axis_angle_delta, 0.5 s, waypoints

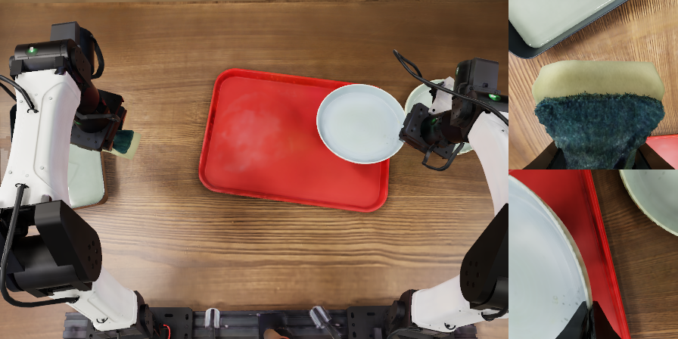R 356 -274 101, 25 24 -94, -39 -86 -33, 3. L 333 293 165, -3 0 -100, 96 -28 -2, 36. Camera 35 32 896, 31 0 -95, -1 -100 0

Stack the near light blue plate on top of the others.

right position: 2.2 -16.7 0.8; rotation: -0.13 -0.20 -0.97 13.2; gripper: 0.0
left position: -1.8 13.0 -6.3; rotation: -0.35 0.43 -0.83 9.1; gripper: 3.2
